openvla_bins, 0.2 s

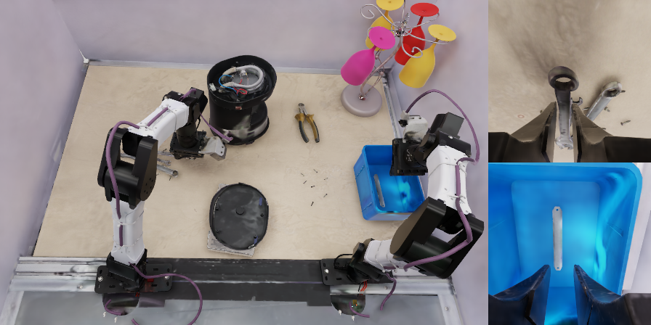R 440 24 954, -3 5 100, 100 -2 3, 25. L -199 -25 1035, -4 50 87, -14 86 -50, 14. Camera 956, 5 -46 -88

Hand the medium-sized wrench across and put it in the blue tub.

108 122 102 130 111 134 71 147 139 102 116 125 83 0
